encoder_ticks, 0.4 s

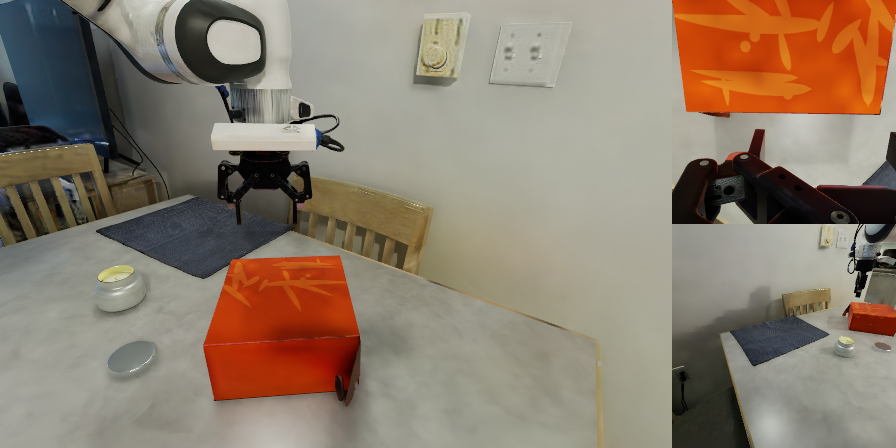R joints -1 34 -3 -88 3 123 -48, 700 -43 175, 0 1 -100, -65 76 1, 88. Camera 321 -436 416, 76 51 -41, 57 -82 3
2038,2436,2009,1041,2082,3445,1502,88

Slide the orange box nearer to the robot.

2054,2534,2017,1103,2079,3483,1527,88
